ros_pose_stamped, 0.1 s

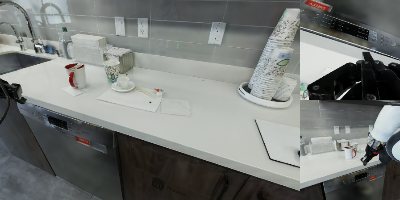R 399 154 63, 49 2 -87, -31 94 -15, 0. Camera 164 -454 365, 79 32 -53, 40 -92 3
pose: {position: {x: 0.3986, y: 0.1540, z: 0.0628}, orientation: {x: -0.170, y: 0.952, z: -0.034, w: 0.251}}
gripper: {position: 0.0000}

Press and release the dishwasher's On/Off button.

pose: {position: {x: 0.4023, y: 0.1946, z: 0.0254}, orientation: {x: -0.197, y: 0.943, z: -0.042, w: 0.265}}
gripper: {position: 0.0004}
